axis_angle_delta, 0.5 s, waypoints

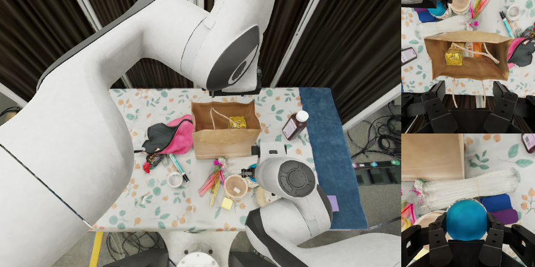R 382 -200 124, 26 1 -97, 4 -100 0, 51. L 537 -81 366, 8 0 -100, -7 100 0, 70. Camera 206 -37 874, 38 4 -92, 4 -100 -3

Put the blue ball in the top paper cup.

right position: 0.0 -0.1 0.2; rotation: 0.10 -0.99 0.11 0.3; gripper: 7.4
left position: 0.0 0.0 0.0; rotation: 0.43 -0.83 0.36 0.1; gripper: 7.0
